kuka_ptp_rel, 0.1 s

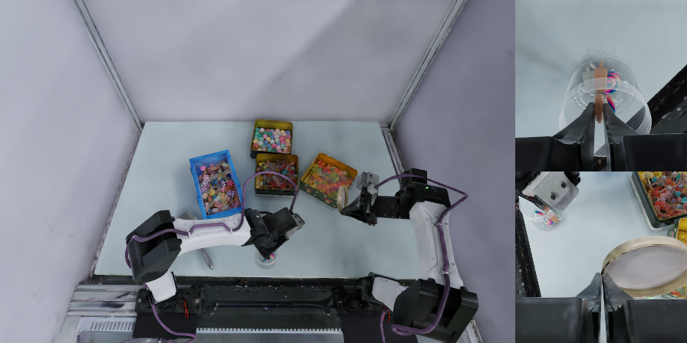R joints -15 64 59 -77 -65 -82, 206 -218 217, 29 86 -42, 95 -33 0, 1. L joints -65 97 63 -37 -5 -11, 146 1 57, 21 -27 -94, -81 -59 -1, 7. Camera -159 30 951, 56 0 -83, 0 -100 0

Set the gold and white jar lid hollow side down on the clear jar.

R: GRIP(0.0)
L: PTP_REL {A1 0.12, A2 -0.01, A3 0.15, A4 -0.12, A5 0.19, A6 0.09}
L: GRIP(21.5)
